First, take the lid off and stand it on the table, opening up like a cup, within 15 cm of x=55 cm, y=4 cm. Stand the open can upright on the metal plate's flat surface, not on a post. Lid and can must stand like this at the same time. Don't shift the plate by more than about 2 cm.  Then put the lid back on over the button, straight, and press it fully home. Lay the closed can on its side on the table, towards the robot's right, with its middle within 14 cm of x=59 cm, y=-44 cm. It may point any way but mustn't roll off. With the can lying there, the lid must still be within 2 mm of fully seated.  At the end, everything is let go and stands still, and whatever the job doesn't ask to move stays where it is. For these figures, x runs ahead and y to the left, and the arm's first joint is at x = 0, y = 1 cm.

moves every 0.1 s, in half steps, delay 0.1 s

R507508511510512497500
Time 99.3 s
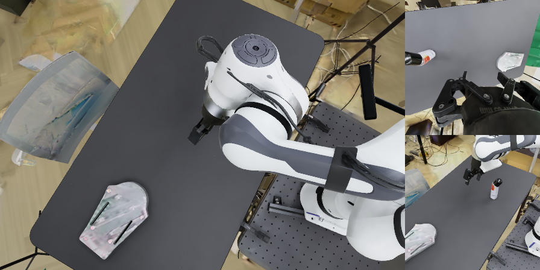C578 R501672290480597487437477426087e611570237

R512516519521526494500
R517522528529536491500
R523524529533542489500
R527522531535544492500
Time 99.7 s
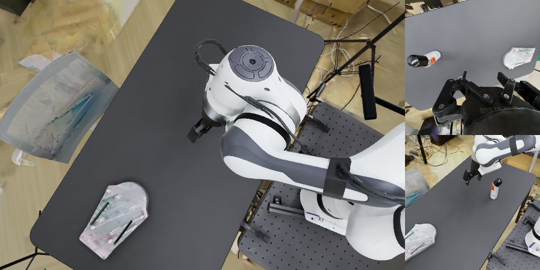C578 R502675292482598496430484430087e610570237

R529520533535546492500
R531518533537546492500
R529518533537546492500
R529516533537544494500
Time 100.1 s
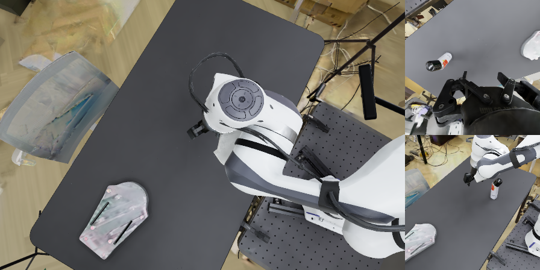C578 R505679297490598516416500446087e609571233

R527518535537544494500
R524518537535544494500
R522522536535546494500
R522524536533546491500
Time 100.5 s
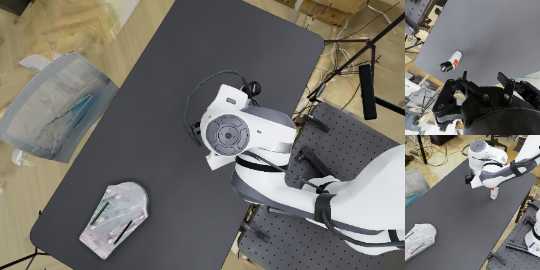C578 R509682302501593537406513469087e605571230

R522524536533546489500
R518520538533546489500
R514518540535546490500
R510518539533546489500
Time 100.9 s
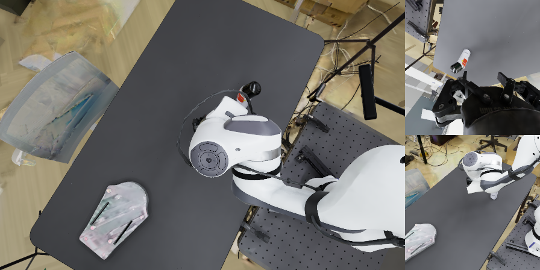C578 R514687306516585551403522494087e599571232

R508520539533546491500
R506522539533546491500
R506524539533544491500
R506526537533544491500
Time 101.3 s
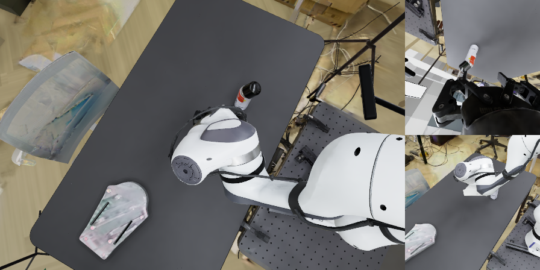C578 R519689311533573559406526520087e591572241

R504528537533544491500
R503528534533544491500
R501528532533544491500
R501530530533544489500
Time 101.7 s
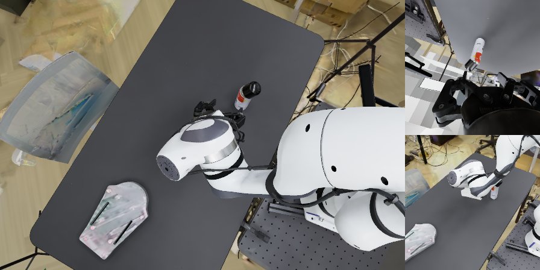C578 R522692316548562562413525542087e582575253

R503530532533546489500
R505530535533546489500
R505530535535546490500
R505530535535544488500
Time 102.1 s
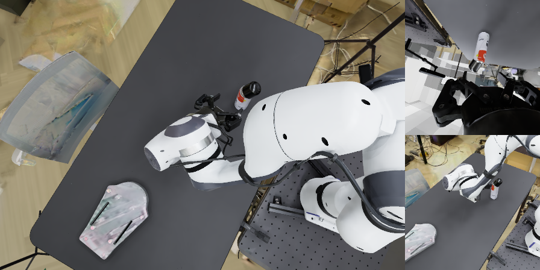C578 R525696320566548558428519566087e569585266

R505528533535544488500
R505528533535544488500
R505526531535546488500
R505524527533544487500
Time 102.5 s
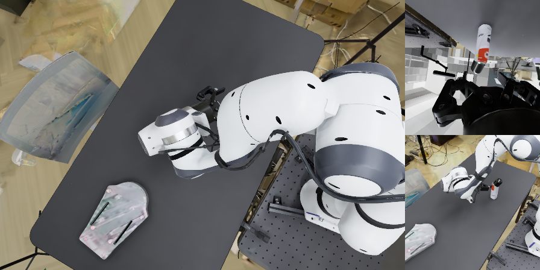C578 R528700325580535550444510583087e559596273

R504522521529540489500
R501520512525536490500e439572502
R496512504517526494500e453550489
R494506499515522495500
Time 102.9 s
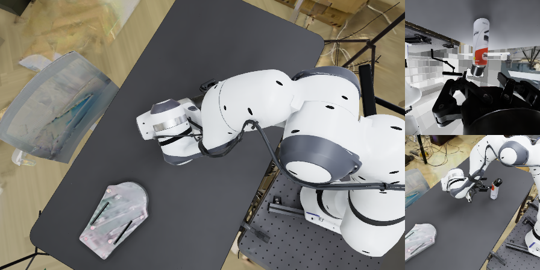C578 R531704330589524539460500592087e551606277

R494500497515522495500
R498502500517524496500
R500502502513520495500e467536485
R500506502511518495500e468534481
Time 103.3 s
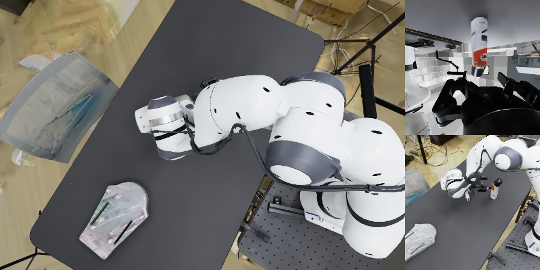C578 R531705331592520533468494595087e547611277

R498504500511516495500
R492502495508512497500
R493500493504510498500
R493498493502508500500
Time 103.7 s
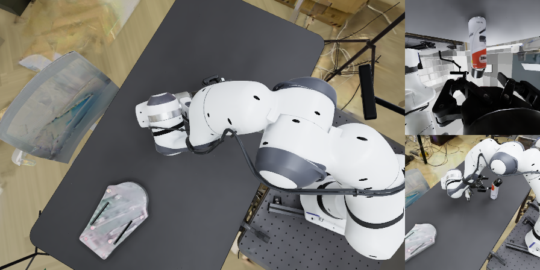C578 R532706332594517528473491596087e544615275

R495496491502506500500
R495494491502506500500
R497494492502506498500
R497496494
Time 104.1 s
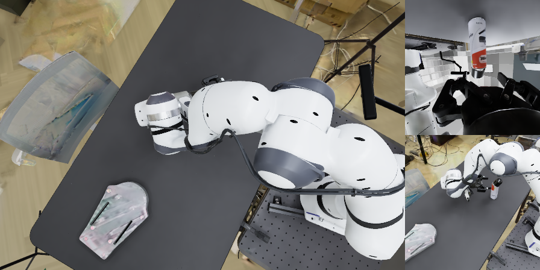C578 R532706332595517527474490596087e543615275

R496500496
hold
hold
hold
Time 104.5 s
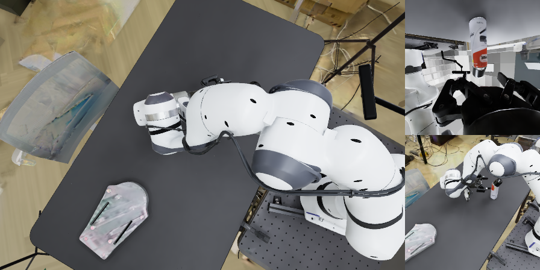C578 R531706331595517526476490596087e543616275

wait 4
R531500507
R559500512
R579502516500500502500
R591504519e533438489
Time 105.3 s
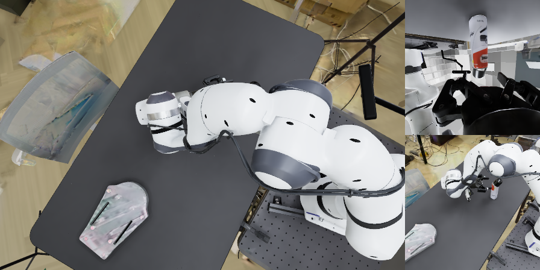C578 R533706331596515525476489597087e543617275

R592502521499498508500e534432481
R571498511499496508500
R548494501497494506500
R527494493497494506500
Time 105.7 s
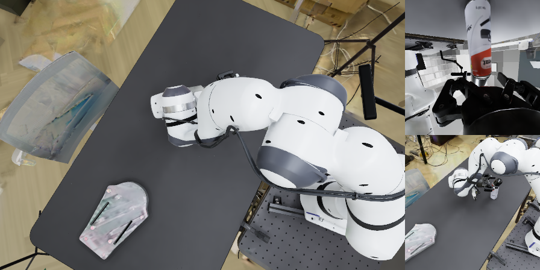C578 R545708336596515523479488597087e545612275

R515496491497494506500e508468477
R511498493497494506500e506474479
R509500495497494506500
R508500497496494504460
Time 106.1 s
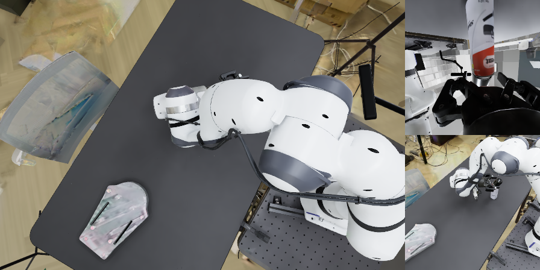C578 R547707335596515524478488597087e546610273

R508500497496496504460
R508498499496496504460
R506496499498498504460
R504496500498498502460
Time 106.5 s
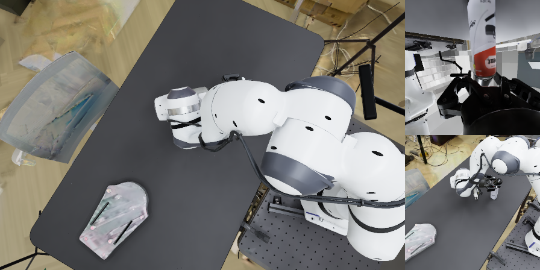C578 R548707335595516525477488597066e546608272

R500498500498498500460
R498500500498500500460
R498502502498500498460
R498502502498500498460
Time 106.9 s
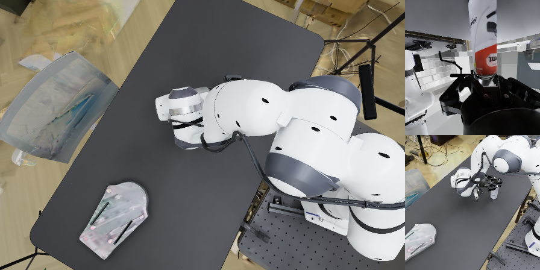C578 R548707335595518525476488597053e547606272

R498502502
R498504502
R498504502
R498504502
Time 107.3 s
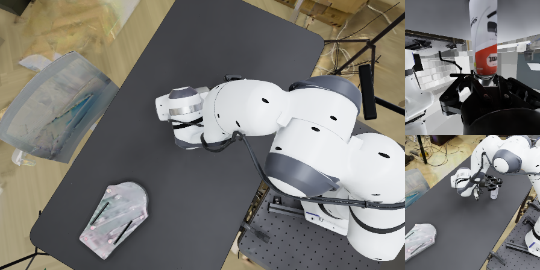C578 R548707335595518525476489597053e547606272

R498484502
R498464502
R498440502
R498416502e518458466
R498396502e525446456
R500384496
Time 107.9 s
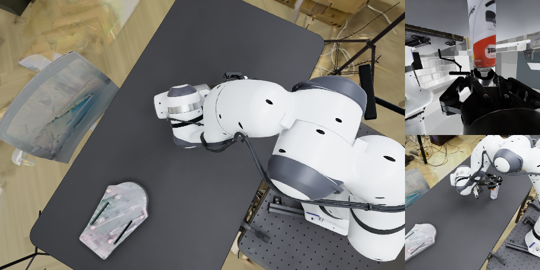C578 R548701336595517525476490597053e549604270

R505398488
R509416487
R513446489
R515470491
